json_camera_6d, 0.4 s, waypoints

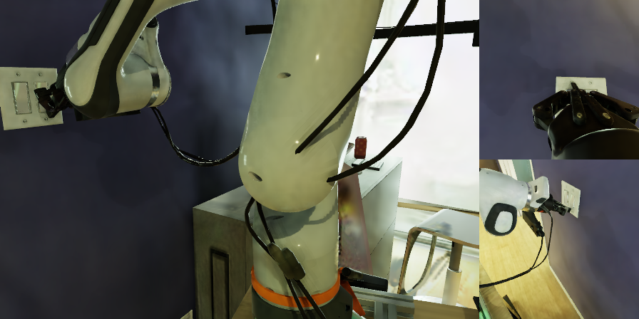R -413 -105 776, -72 41 56, -53 20 -83, 0. Camera 460, 0 -97 -23
{"arm": {"position": [-0.413, -0.105, 0.776], "rotation": [0.452, 0.889, -0.072, -0.527, 0.201, -0.826], "gripper": 0.000}}

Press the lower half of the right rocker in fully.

{"arm": {"position": [-0.418, -0.108, 0.776], "rotation": [0.439, 0.896, -0.066, -0.524, 0.196, -0.829], "gripper": 0.000}}
